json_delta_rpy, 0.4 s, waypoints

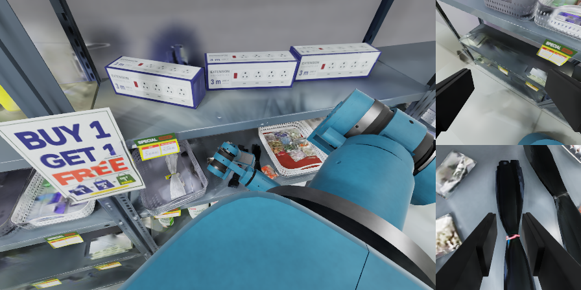R 367 -562 49, 20 -53 -82, -94 -34 -1, 24. L 487 300 117, 78 0 -62, 0 -100 0, 72. Base. Head -49 46. Camera 40 -44 772, 46 -52 -72, -75 -66 0

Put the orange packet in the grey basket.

{"right": {"position": {"x": -1.8, "y": -6.6, "z": 13.3}, "rotation": {"roll": -4.5, "pitch": -2.5, "yaw": -12.1}, "grip": 0.44}, "left": {"position": {"x": 0.1, "y": 0.0, "z": -0.3}, "rotation": {"roll": -0.1, "pitch": -0.1, "yaw": 0.0}}, "base": {"forward": -0.2, "left": 0.0, "turn_left": 0.0}, "head": {"pan": 0.1, "tilt": 0.0}}
